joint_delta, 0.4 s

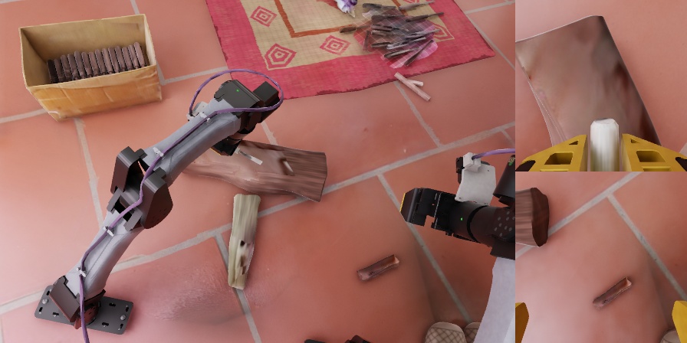R joints -13 77 98 -82 -6 -10, 280 -348 323, 50 -1 -87, -2 -100 0, 93. L joints -32 141 140 -87 -23 -105, 439 98 130, 24 30 -92, 94 -30 15, 17. Camera 1 1 865, 45 -2 -89, 18 -98 11

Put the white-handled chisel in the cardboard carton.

L499498509484501499485
